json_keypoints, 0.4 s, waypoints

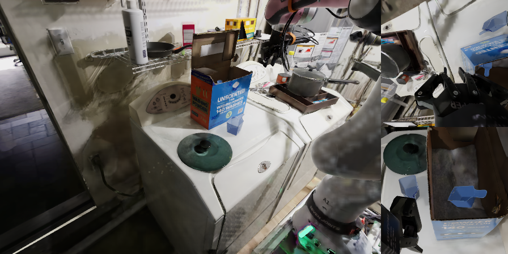R 536 -366 285, 17 -13 -98, 32 95 -7, 42. Camera 1 537 564, 65 -49 -58, -59 -80 2
{"arm": {"points": [515.3, -350.4, 402.3, 526.3, -395.2, 287.3, 545.9, -336.5, 283.1]}}

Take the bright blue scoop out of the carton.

{"arm": {"points": [554.9, -260.4, 435.8, 563.4, -303.1, 316.9, 590.8, -227.4, 318.9]}}
